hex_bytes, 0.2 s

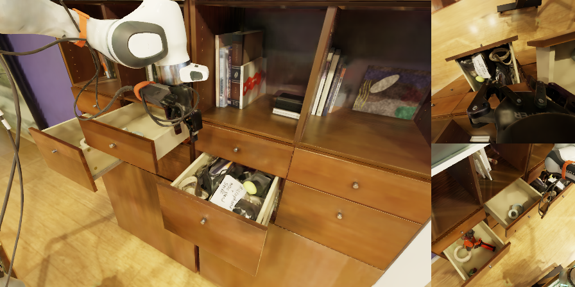R -83 324 554, 11 99 0, -72 7 69, 73. Camera 320, 1 53 85, 100 -2 0

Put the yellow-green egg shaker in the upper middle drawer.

7A06CE8818147D68142C6
